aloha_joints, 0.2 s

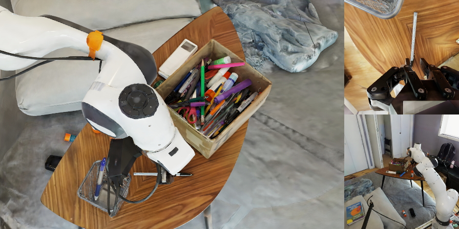R joints 21 47 -52 -74 42 113 -27, 748 -170 56, 17 -1 -98, 8 100 0, 23. Camera 726 -559 1106, 3 45 -89, 100 -6 0
[0.364, 0.817, -0.910, -1.298, 0.734, 1.969, -0.468, 0.28]

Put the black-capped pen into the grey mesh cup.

[0.343, 0.847, -0.880, -1.286, 0.749, 1.995, -0.471, 0.28]
